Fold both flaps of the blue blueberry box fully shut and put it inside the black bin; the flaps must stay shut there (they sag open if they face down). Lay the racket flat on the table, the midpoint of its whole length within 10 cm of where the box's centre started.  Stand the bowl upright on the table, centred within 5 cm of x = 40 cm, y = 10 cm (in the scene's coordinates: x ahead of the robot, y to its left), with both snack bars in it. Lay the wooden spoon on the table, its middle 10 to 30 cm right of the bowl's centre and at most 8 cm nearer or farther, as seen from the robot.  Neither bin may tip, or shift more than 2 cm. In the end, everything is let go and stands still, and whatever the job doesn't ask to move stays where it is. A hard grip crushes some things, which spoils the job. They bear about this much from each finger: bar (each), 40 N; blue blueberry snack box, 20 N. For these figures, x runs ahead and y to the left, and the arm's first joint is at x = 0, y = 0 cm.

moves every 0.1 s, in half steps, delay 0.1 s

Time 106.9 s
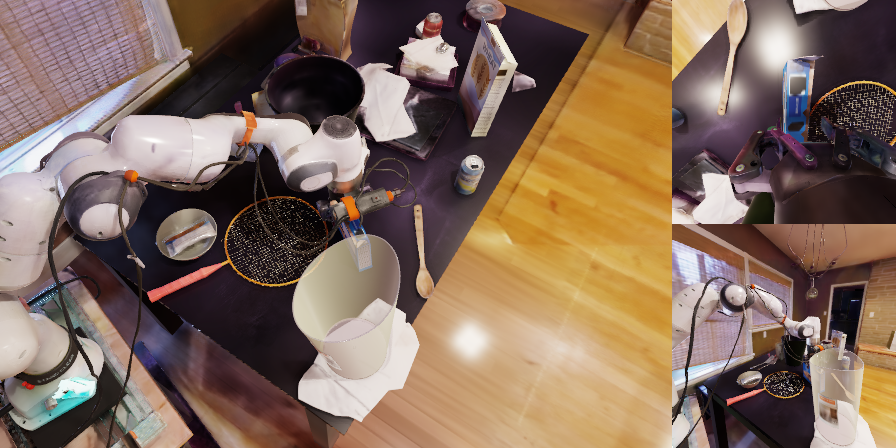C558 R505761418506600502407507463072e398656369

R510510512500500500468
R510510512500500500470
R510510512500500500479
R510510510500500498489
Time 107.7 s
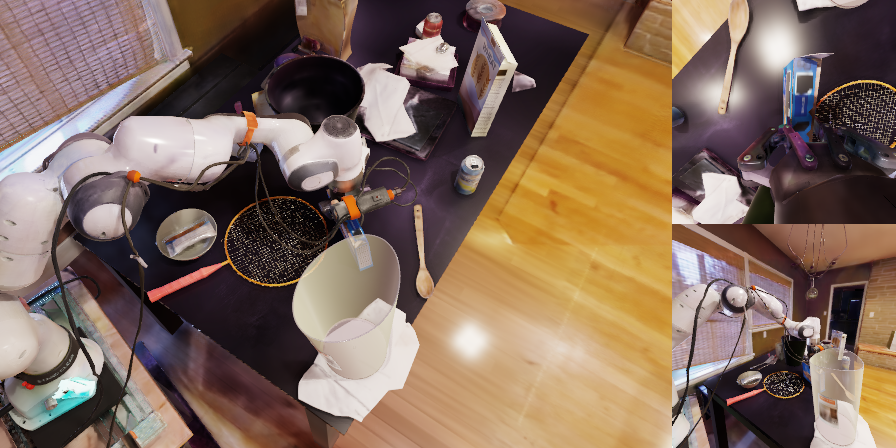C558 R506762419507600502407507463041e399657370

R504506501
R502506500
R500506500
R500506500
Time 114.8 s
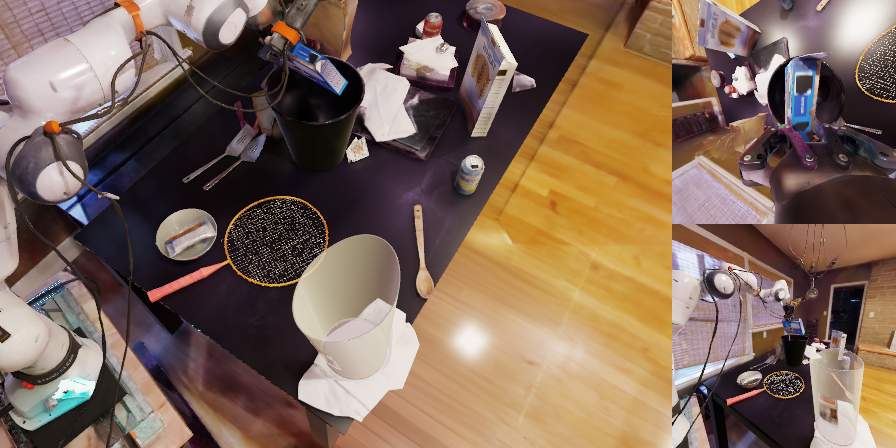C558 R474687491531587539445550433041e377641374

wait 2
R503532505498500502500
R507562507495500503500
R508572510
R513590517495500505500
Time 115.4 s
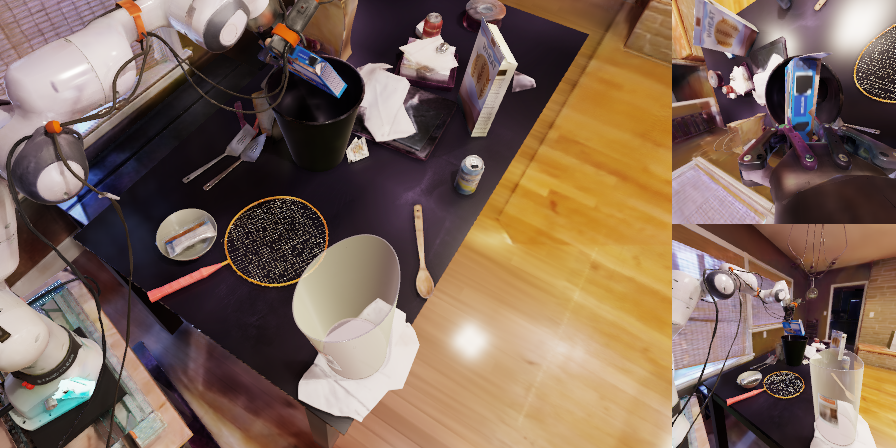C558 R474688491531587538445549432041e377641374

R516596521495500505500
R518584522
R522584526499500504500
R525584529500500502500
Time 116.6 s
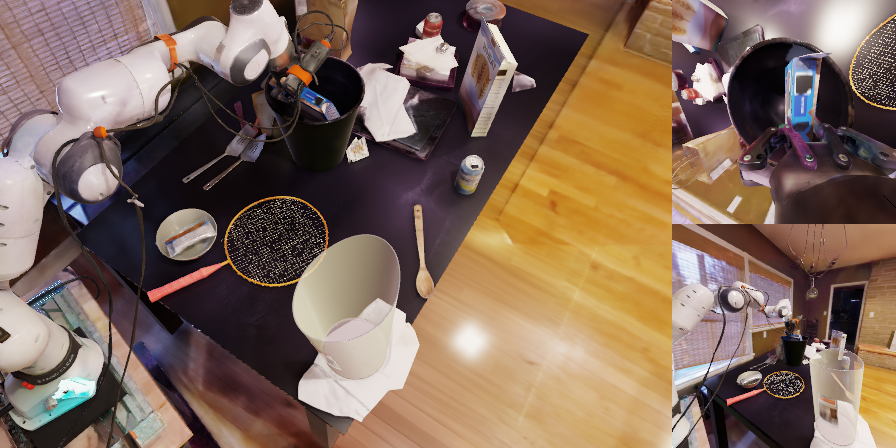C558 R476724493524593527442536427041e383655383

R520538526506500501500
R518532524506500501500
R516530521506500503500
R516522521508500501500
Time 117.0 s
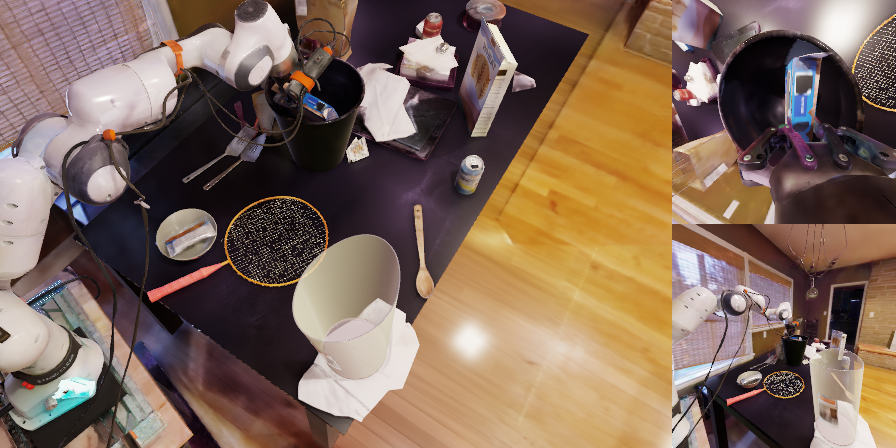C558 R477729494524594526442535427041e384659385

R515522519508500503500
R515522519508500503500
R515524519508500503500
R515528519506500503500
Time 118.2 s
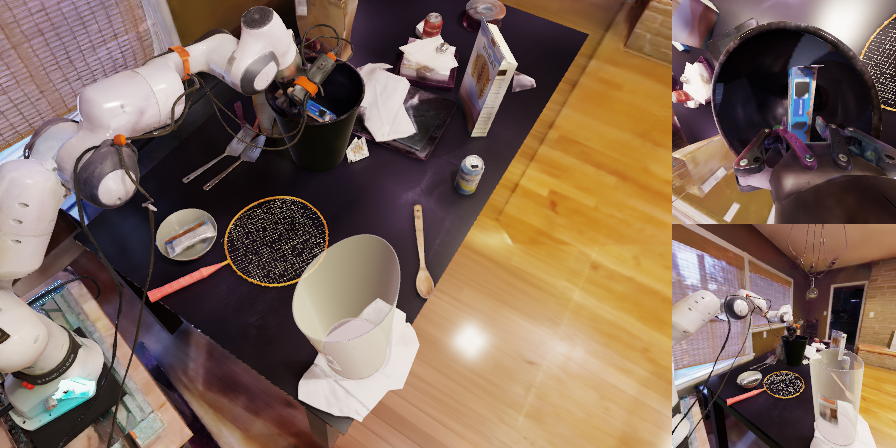C558 R478734496523594526441535427056e386663387

R502506509
R499502506
hold
hold
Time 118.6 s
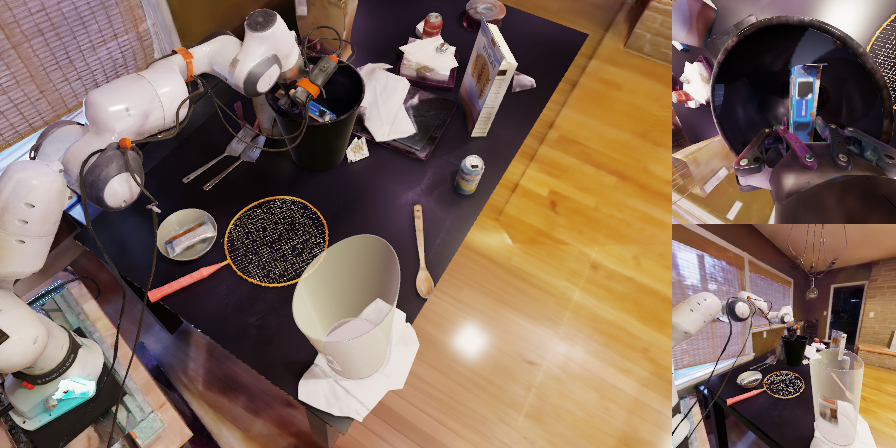C558 R479735497522593527440535428055e387666387

hold
hold
hold
hold
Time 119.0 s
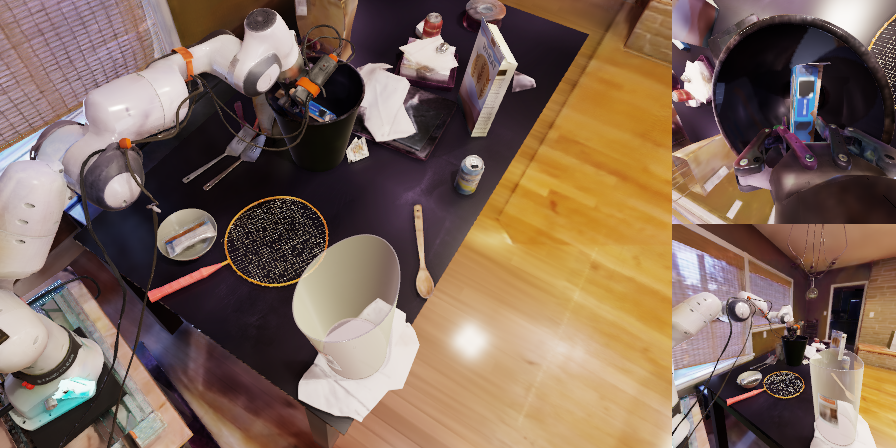C558 R479735498523593528441536428055e387666387

hold
hold
hold
hold
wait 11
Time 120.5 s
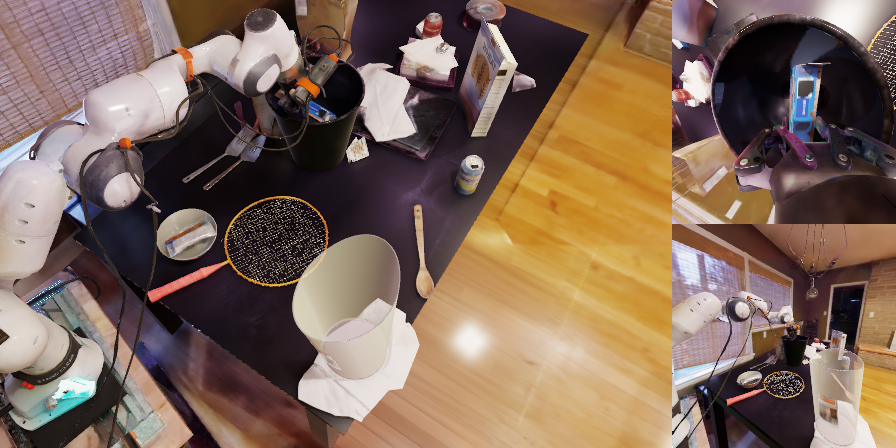C558 R479735497522593528441536428055e387665387

hold
hold
hold
hold
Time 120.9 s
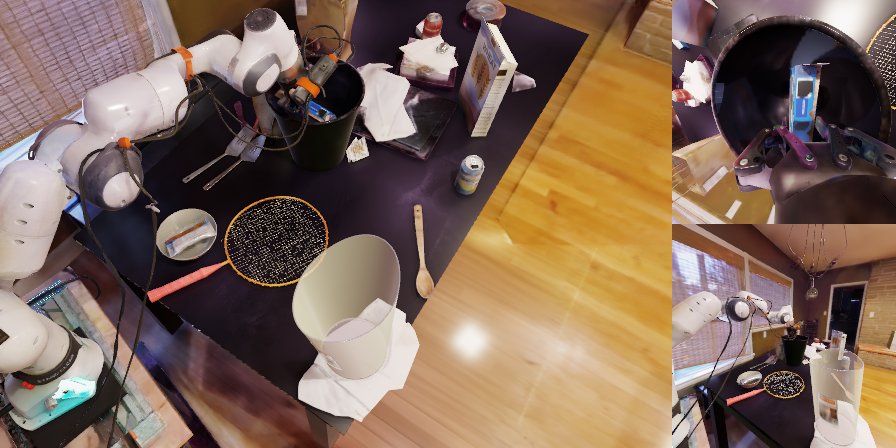C558 R479735497522594528441535428055e387665387

R493472493
R487444483
R480418476
R475406469
R480408452498500502460
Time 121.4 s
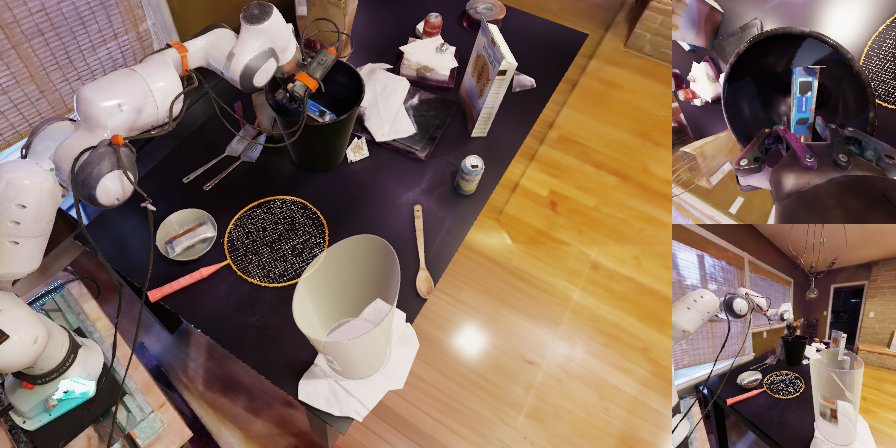C558 R478729496523593529441537428055e386662386

R489416437498500502460
R511442421496500501460
R526464411496500501460
R532484416497500504465
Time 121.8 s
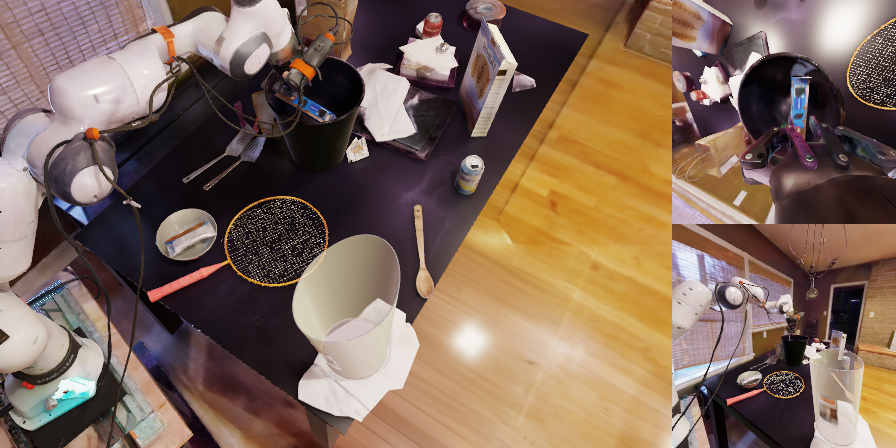C558 R478715490524593529441538428035e383651380

R538494417497498504474
R538498426500498502484
R537498434500498502493
R526496456
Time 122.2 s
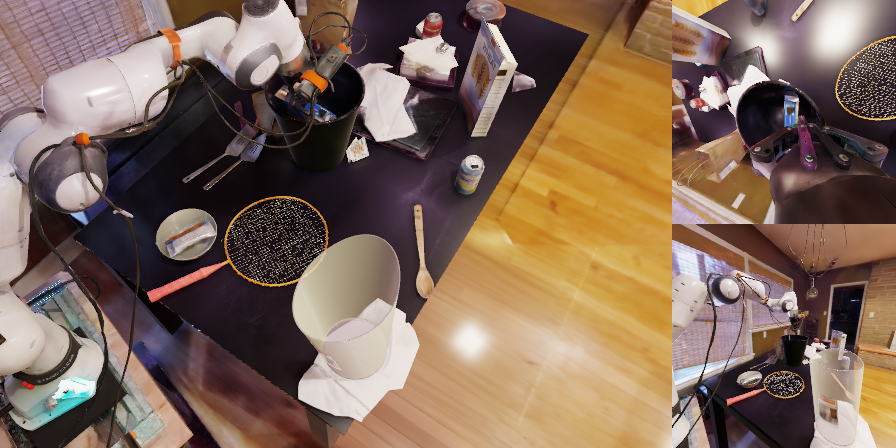C558 R484712477523593528441536428000e384646374

R523496466
R519496473
R518496477
R518496479
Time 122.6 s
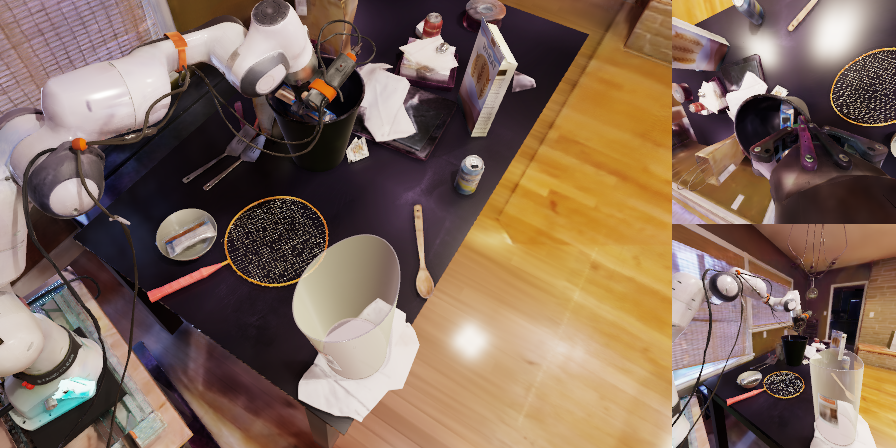C558 R489712468522594527441535427000e385644371

R518494481
R515494484
R514496488
R512496490
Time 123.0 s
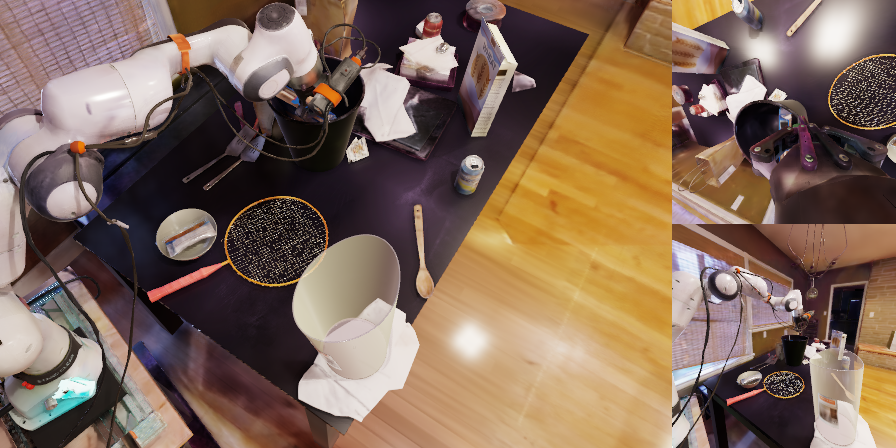C558 R491712465522594527441535427000e385643370

R512496490
R512496492
R509496496
R506496501
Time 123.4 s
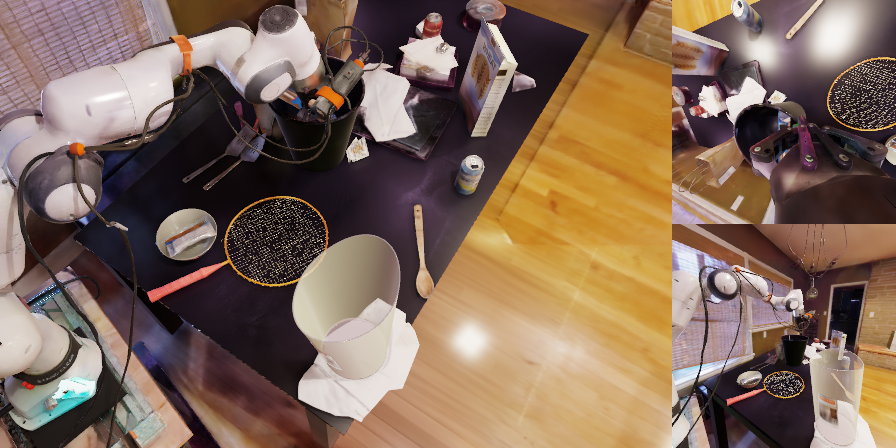C558 R493712463522594527441535427000e385643369

R505496505
R503498505
R505498505
R505498505
R503498505
R503498505
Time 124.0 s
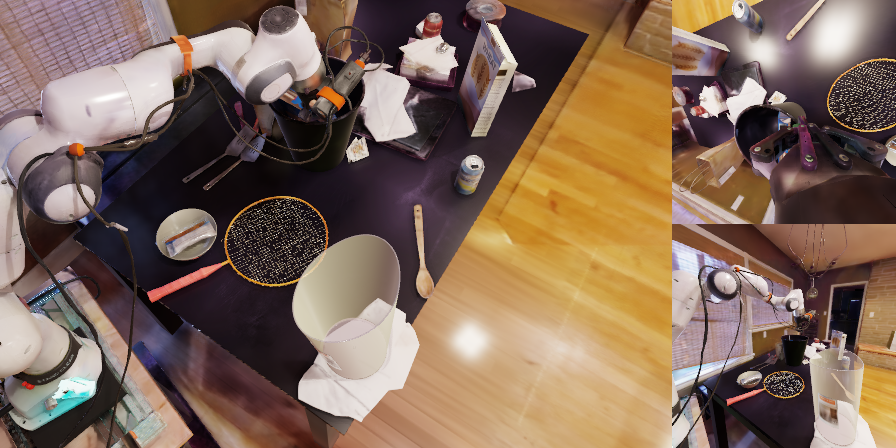C558 R493711462522594527441535427000e386643369

R501500504
hold
hold
R506502501500504500500e502504502
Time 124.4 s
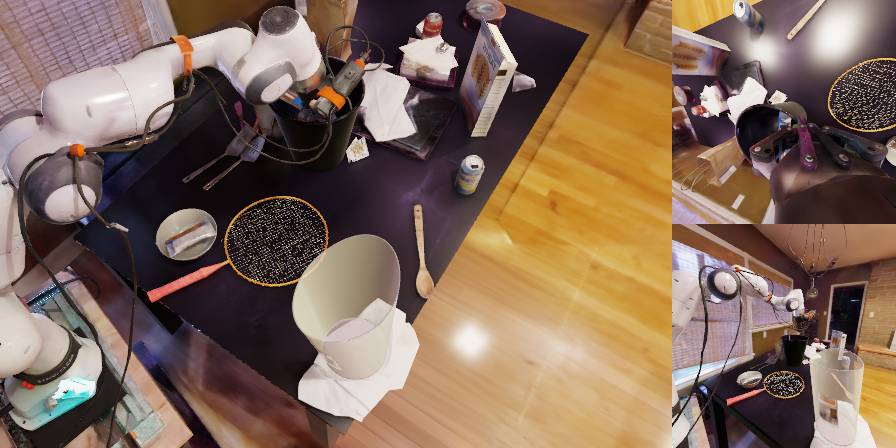C558 R493711463522593528441536427000e386643368

R517512497504510501500e507510505
R536526492508522503500e515518509
R557544486511538506500e524530515
R580566476515552509500e533544520
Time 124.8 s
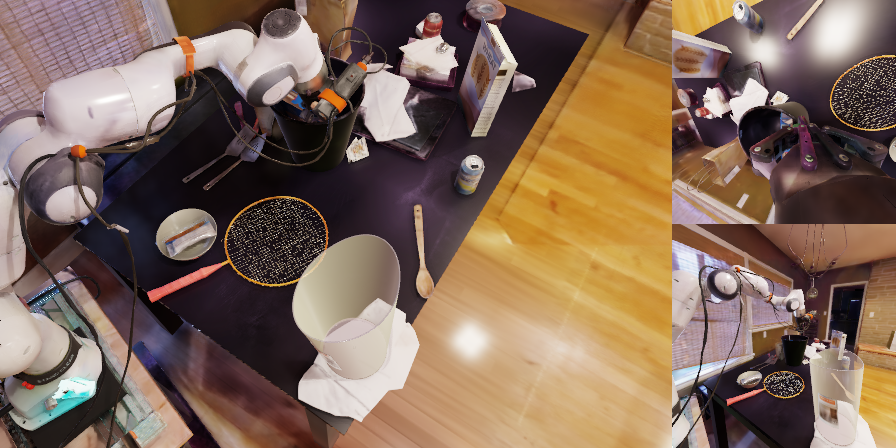C558 R495712462523593530438537431000e387644368

R599582469519566510500e542558526
R614592464521576510500e548572529
R628600456524584511500e553584532
R637604450527590509500e557596533
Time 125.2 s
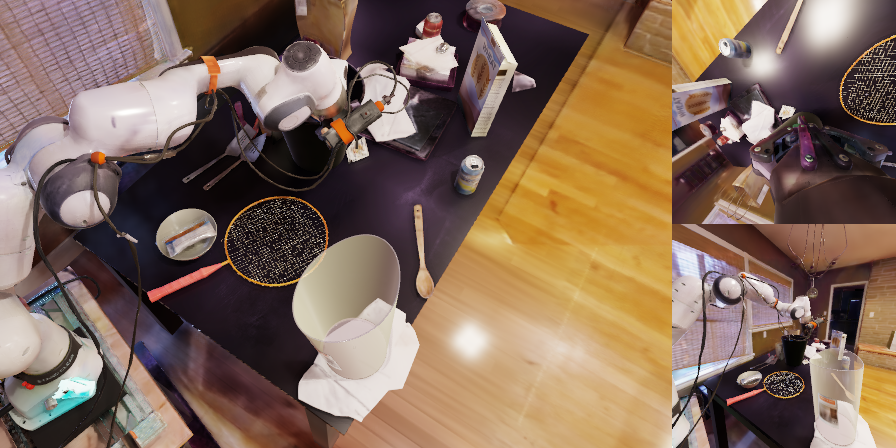C558 R508723455527591531417538459000e392649370

R643608441529596507500e557604531
R645610433531600506500e558612529
R642608426534602504500e554620526
R637606419536600501500e551624522
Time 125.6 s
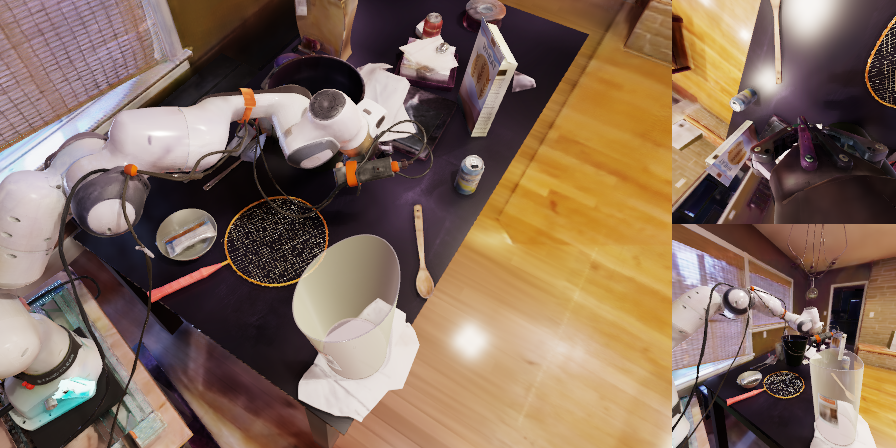C558 R525738444535589530407536502000e398659372

R631602416537598497500e547626519
R621596415538594493500e542628514
R611590417538590491500e537628509
R598582420539584489500e532626504
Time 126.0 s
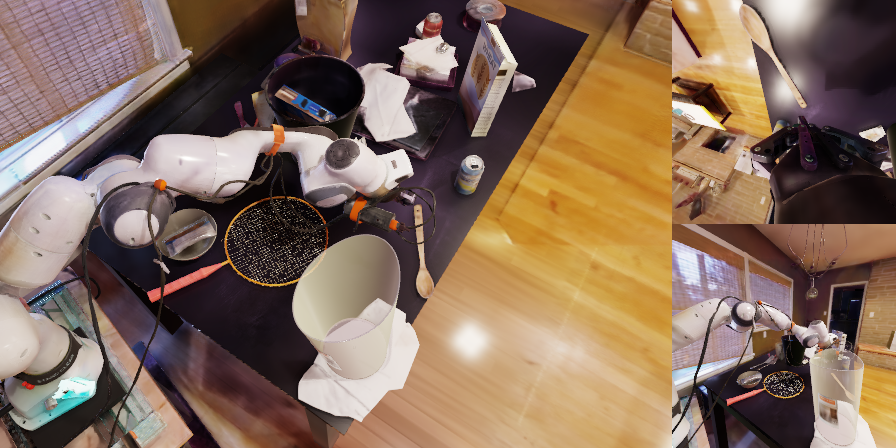C558 R546756424550583524426528561000e406675374

R586574428537578486500e527624499
R575566436535570484500e521618496
R562556448534560482500e518610493
R550548460532552483500e514602492
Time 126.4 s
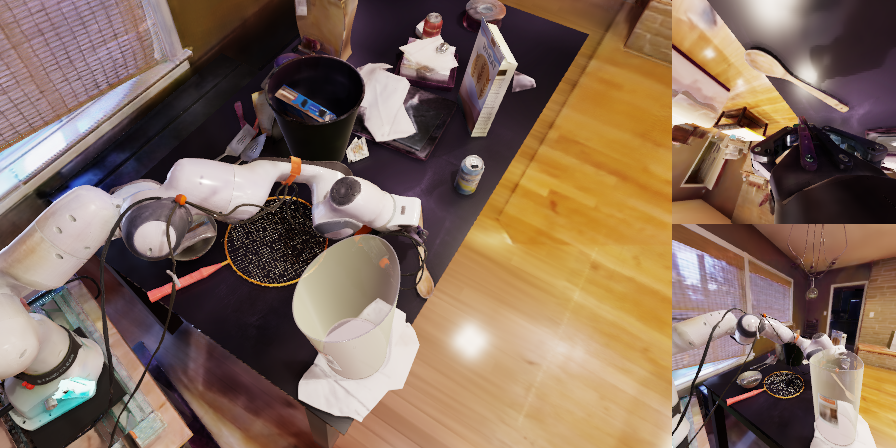C558 R558768407563577514460516590000e410689373

R540540473530542483500e510590492
R531530485525534484500e506578491
R525522498519524487500e504564491
R518512511514514490500e503550492
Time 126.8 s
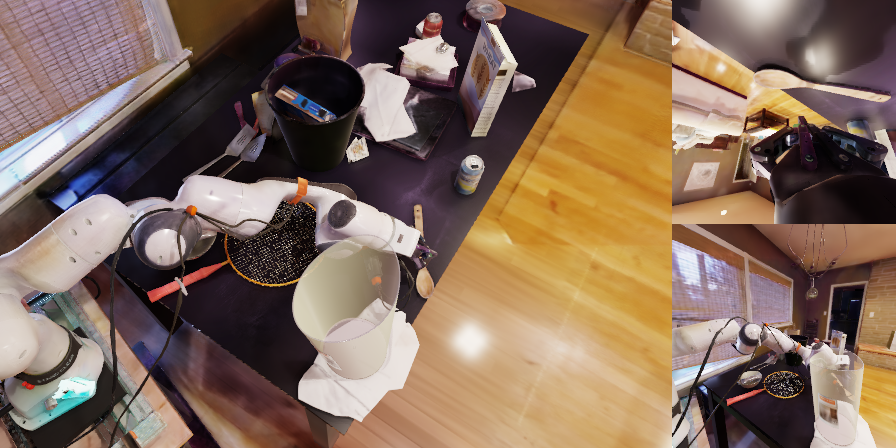C558 R563775397570571508484504599000e411699372

R512502523507506493500e501536496
R509496528505500495500
R506494532
R504494531
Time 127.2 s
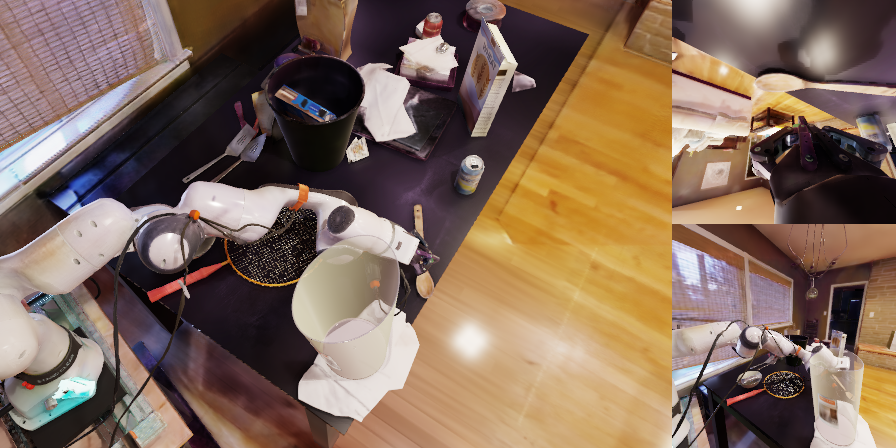C558 R564776396572569507490500599000e412703371

R503496529
R502500525
R501502516
R501504508
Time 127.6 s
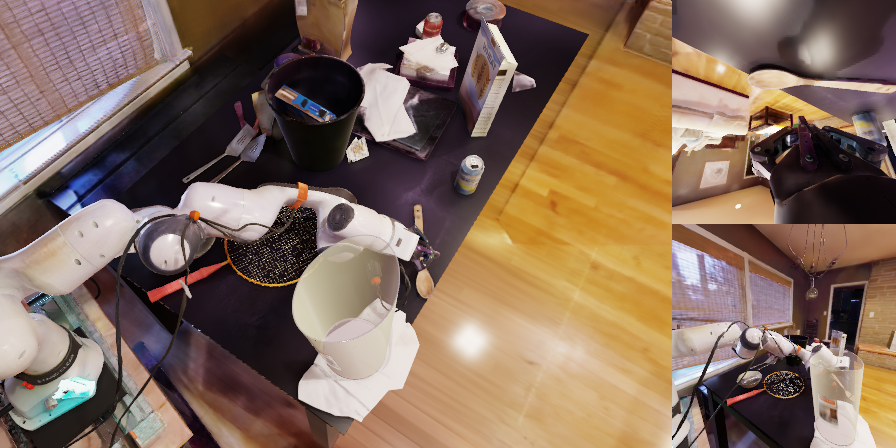C558 R565776399573568509489499599000e412704371

hold
hold
hold
hold
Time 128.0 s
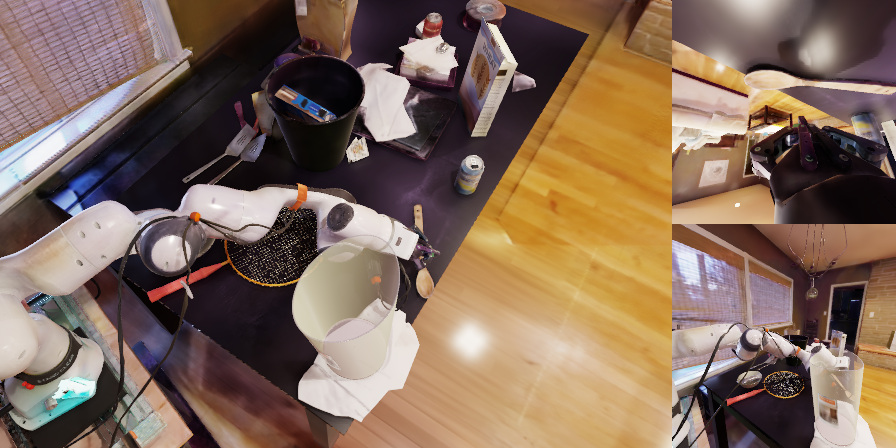C558 R565776399573567509488500599000e412706371

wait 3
R496528499
R496558497500500498500
R496562497
R500568498
R507562497
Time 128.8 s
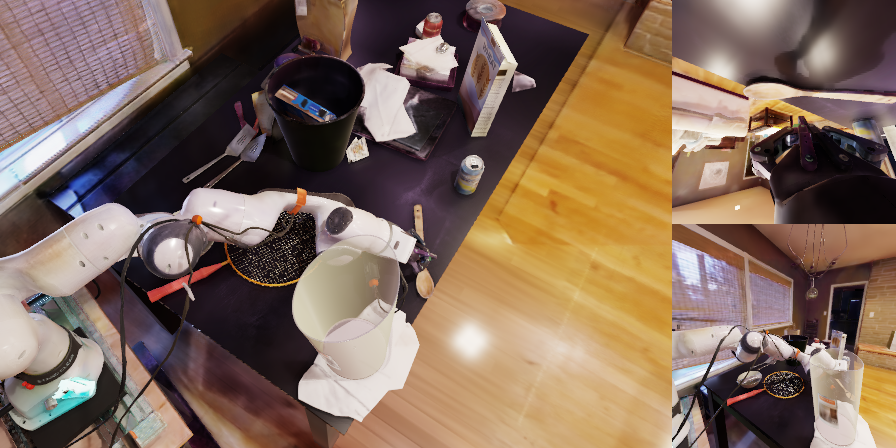C558 R564783399573568508489500599000e412709370

R511554498
R510548500499498494500
R510532500
R510518502
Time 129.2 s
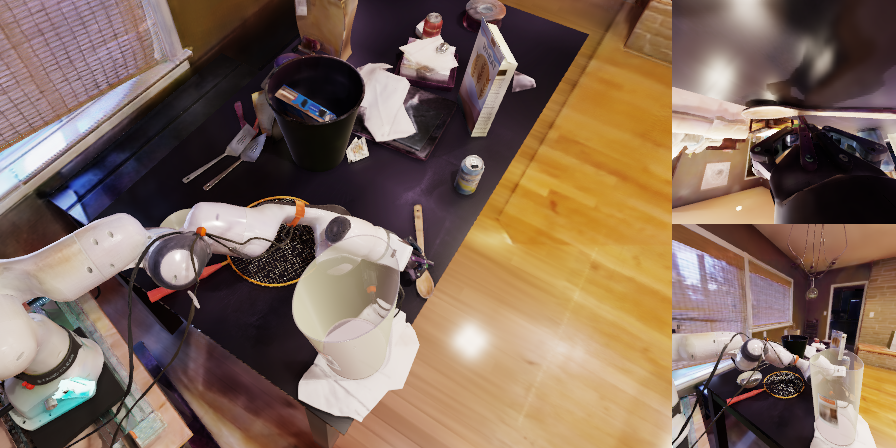C558 R564791399573568508490500599000e412717367

R510506502
R508502499
R490502498
R472502497
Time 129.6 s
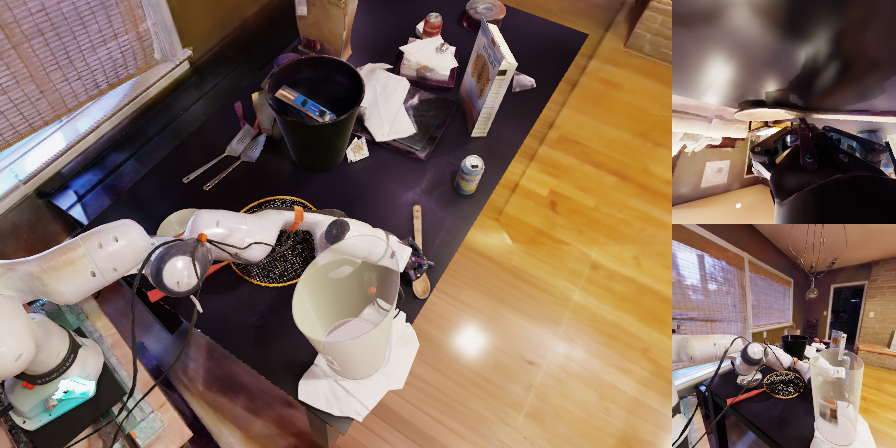C558 R564792400574567508489500599000e412721365

R456502498
R441502499e487402559
R430504503497500506500e488390557
R422504504496500509500
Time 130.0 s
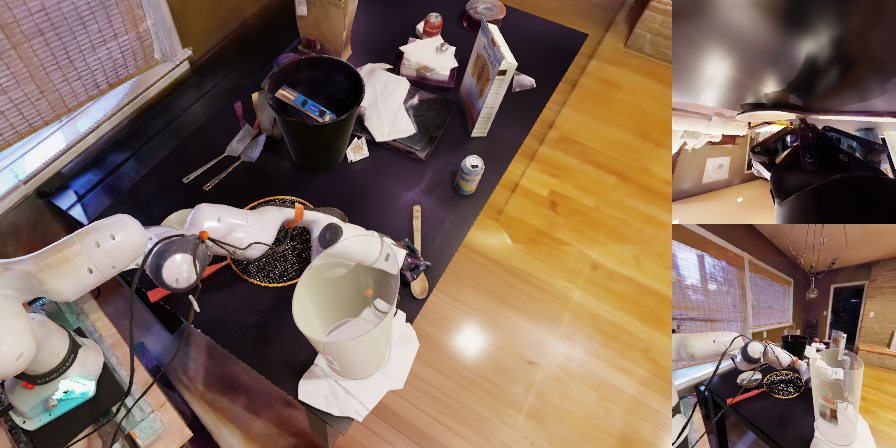C558 R562792399576564510488499599000e411718368

R417504507494498511500
R413504510494498513500
R410504514493496517500
R410504516492496519500
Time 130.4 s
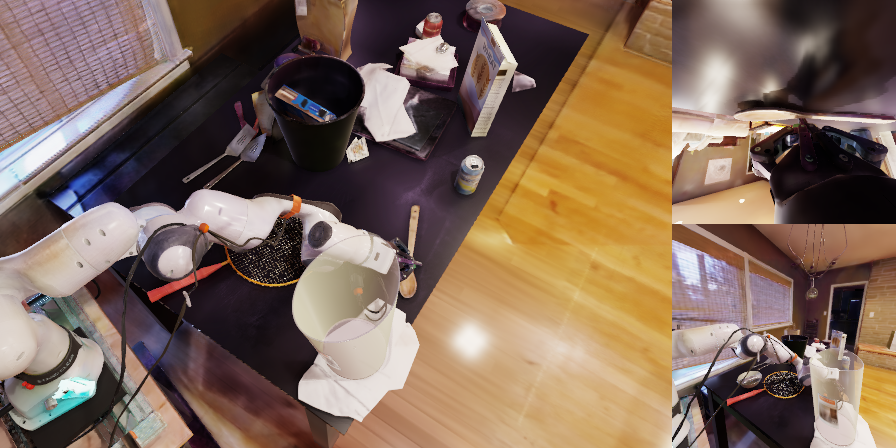C558 R556792400576564509490498599000e411708372

R410504516492496521500
R409504518492496521500
R407504518494496523500
R407504518493496525500
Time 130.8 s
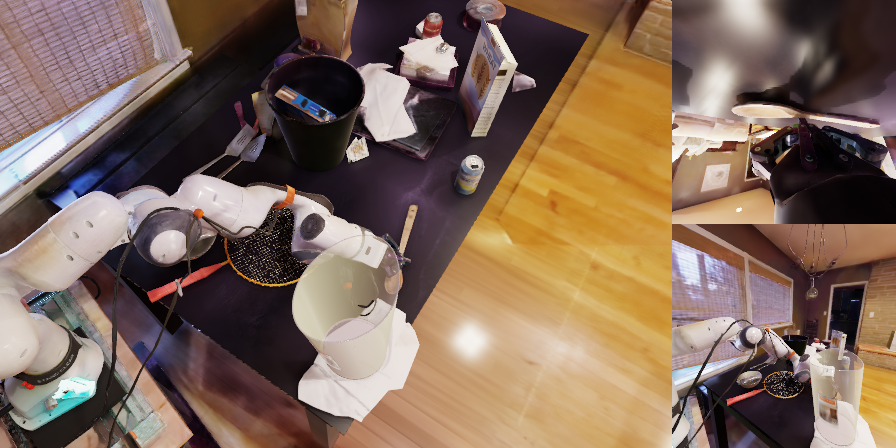C558 R548792402572569509490499599000e408699376

R425502509494498521500
R441502501495498515500
R456476494498500512500
R467452490498500510500
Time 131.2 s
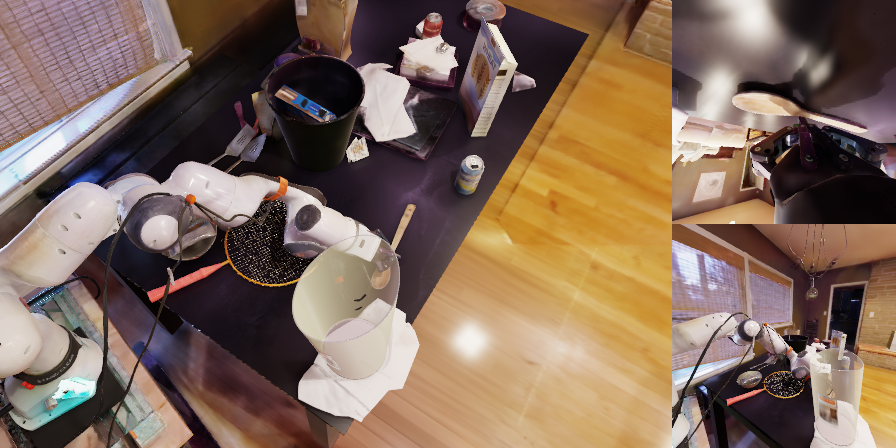C558 R541792405567574508488500599000e405692380

R472436495491488515534
R471428503486474520534
R466438510482464523532
R462450509479458525523
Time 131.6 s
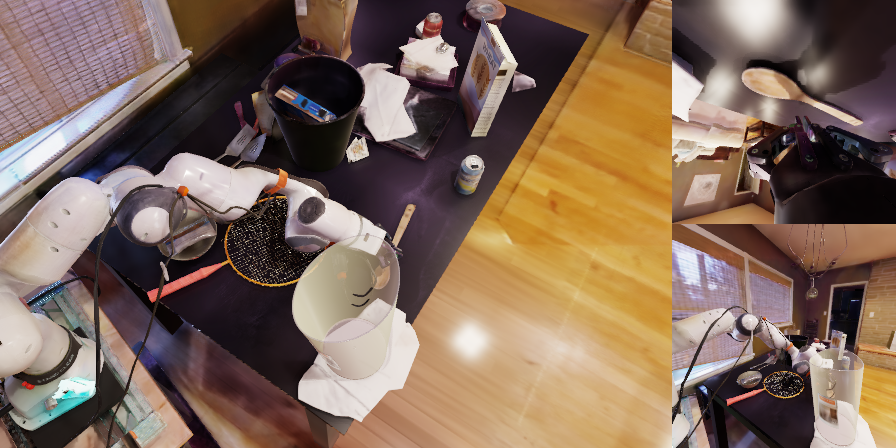C558 R542784405564576509483503598015e404685379

R462464509477454524515
R462474507477454524506
R464480510477452524500
R467482512478452522500
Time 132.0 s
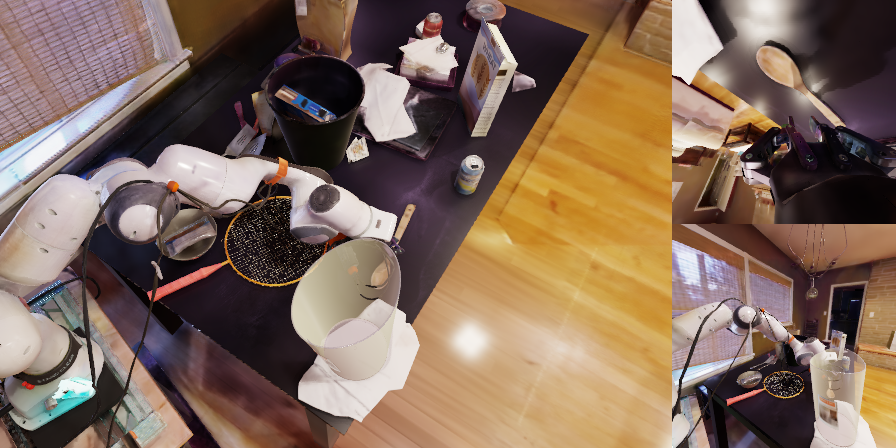C558 R540778406553584512463510593034e404677377

R470480517478450522500
R476478520480450521500
R478476520480450521500
R482476521480452521500
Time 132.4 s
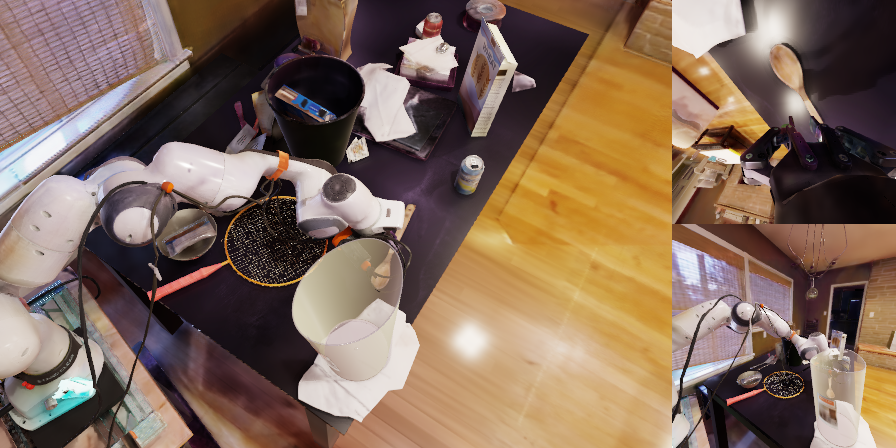C558 R538775407542590512443515581034e405674374

R482478523480452521500
R483478525482452521500
R487480526482450521500
R491484525482450519500
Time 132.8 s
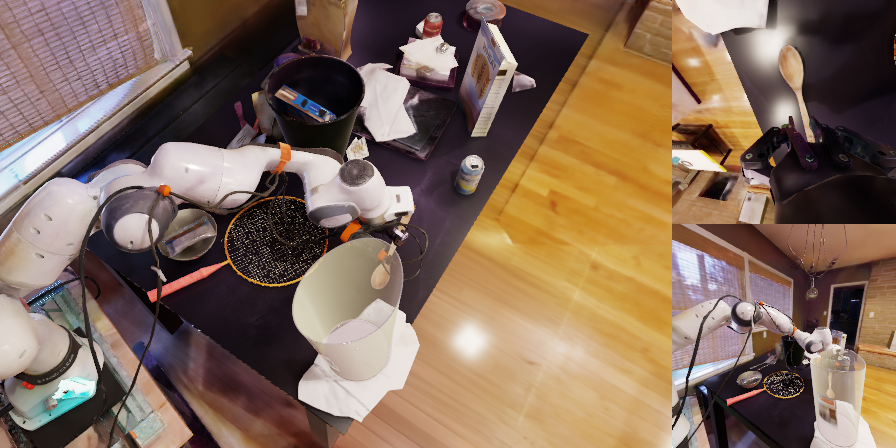C558 R535771409529595510426516565034e407675371

R498494520488464512500
R501504516493476507500
R502512513495486503500
R498514512498488502500
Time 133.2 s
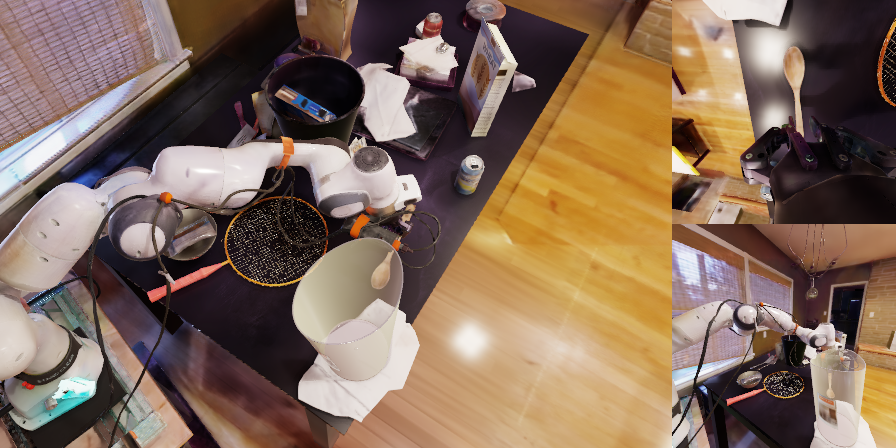C558 R535768410522597508416514553034e409677369

R498510512500490502500
R496508511500492502500
R496504509500494502500
R497502506
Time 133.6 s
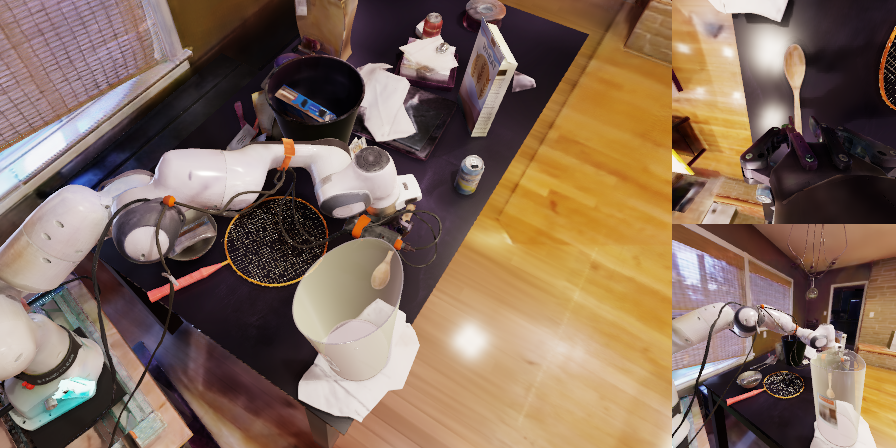C558 R535769411521597508415514550034e410679369

hold
hold
hold
hold
